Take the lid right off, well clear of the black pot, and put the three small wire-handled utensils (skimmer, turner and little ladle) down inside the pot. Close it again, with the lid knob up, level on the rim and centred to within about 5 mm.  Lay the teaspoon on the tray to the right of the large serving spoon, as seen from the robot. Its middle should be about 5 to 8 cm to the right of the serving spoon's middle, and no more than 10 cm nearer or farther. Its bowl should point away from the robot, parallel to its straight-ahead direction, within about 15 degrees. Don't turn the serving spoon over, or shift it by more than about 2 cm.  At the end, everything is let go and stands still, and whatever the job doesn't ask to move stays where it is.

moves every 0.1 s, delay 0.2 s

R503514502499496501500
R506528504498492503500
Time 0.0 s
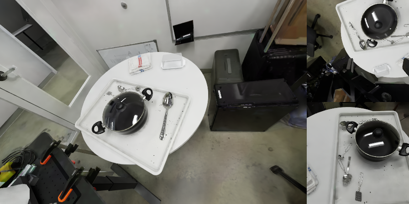C553 R407503323530595499432522570087e330436218

R509541505497489504500
R511549506496487506500
R512551506496486506500
R509538505497488505500
R508536506498488505500
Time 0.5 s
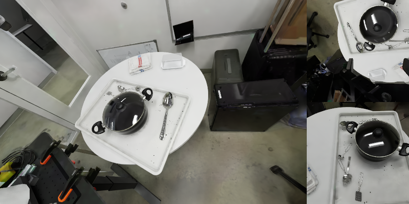C553 R409516324526596499424521561087e333435221

R507537507498487505500
R508542507498486506500
R507535505498489505500
R507537506498489505500
R508538507499488506500
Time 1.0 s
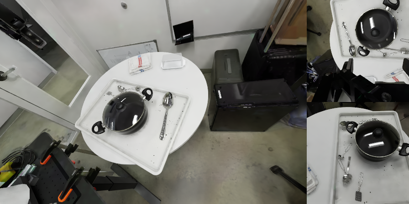C553 R413531325521598499415519549087e340433228

R508543508499486506500
R507535506499489506500
R507537506499489506500
R507539508499488506500
R508543508500486506500
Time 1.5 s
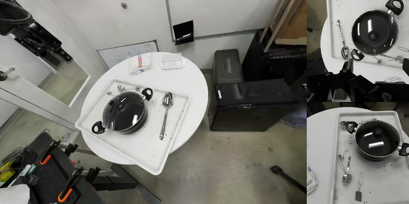C553 R416545327516599498408515536087e347433236

R506536507500489505500
R506538506500489505500
R506540507500488506500
R507543507500486506500
R506535506500489505500
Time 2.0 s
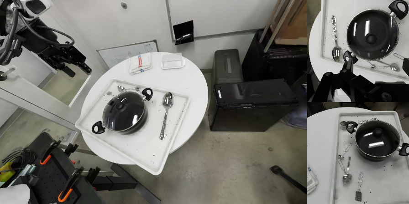C553 R418560328510599499403510522087e354435244

R507536506500489505500
R507533507500490505500
R508530507500490504500
R509527507500491504500
R509523507501493503500
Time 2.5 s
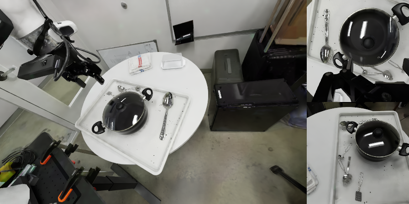C553 R418574329505600499400505509087e361437253

R509514506501495502500
R508511506501496502500
R507509505501496502500
R507508505501496502500
R507509505501497502500
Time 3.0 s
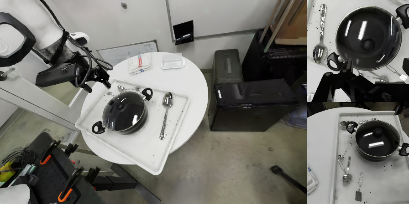C553 R419581330502600499400502502087e365440258

R506509505501497502500
R506509505501497502500
R506508505501497502500
R505505505501498502500
R505502505
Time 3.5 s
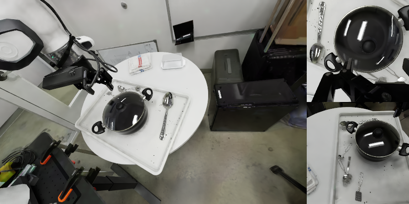C553 R420584329501600498400501498087e367441260

R504500505
R504499505
R504499505
R503499504
R502500503
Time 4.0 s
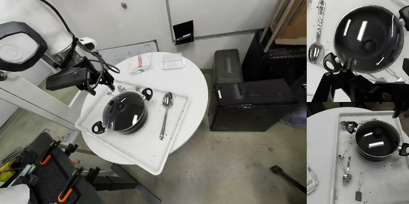C553 R420585330500600499400500497087e368442261

hold
hold
hold
hold
hold
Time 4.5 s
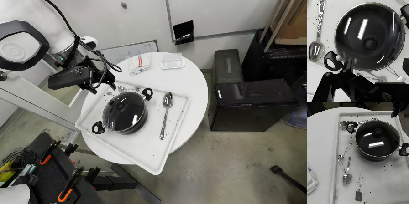C553 R421585331500600500400500497087e369443262

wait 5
R499512500
R499525500
R498539502500500500478
R499549504501500499478
R499553505501500499481
R500551506501500499491
R501544506
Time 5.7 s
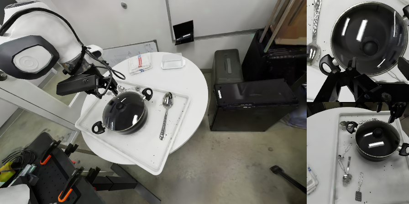C553 R420596330499600499400499497065e373447267

R502537507
R502529507
R502523506
R502516505
R501513505
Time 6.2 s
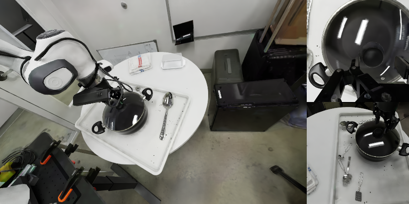C553 R420610331498600499400498497065e379454274

R501511504
R501511504
R501512503
R501512503
R501512503
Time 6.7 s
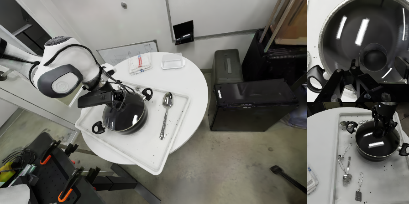C553 R420614331498600500400498497065e381457277

R501509503
R501507503
R501504503
R501502503
R501502503
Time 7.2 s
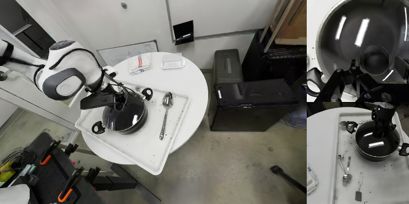C553 R420616331498600500400498497065e382459278

R501502503
R500502502
hold
hold
hold
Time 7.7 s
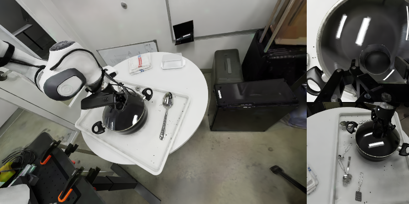C553 R420617332499600500400499497065e382459279

hold
R502499498
R502499498
R502499498
hold
